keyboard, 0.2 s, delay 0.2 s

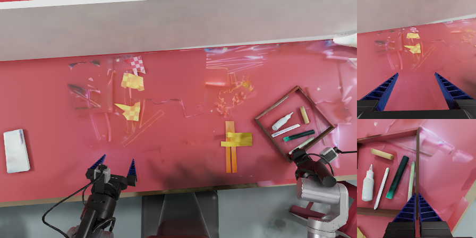R 502 950 -51, 31 87 39, 62 12 -77, 9. L -207 851 -62, 14 60 79, 99 -2 -15, 103. Camera 964, 1 100 10, 100 -1 0

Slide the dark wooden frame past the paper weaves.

R> d11 w27 q7 x5 L> s1
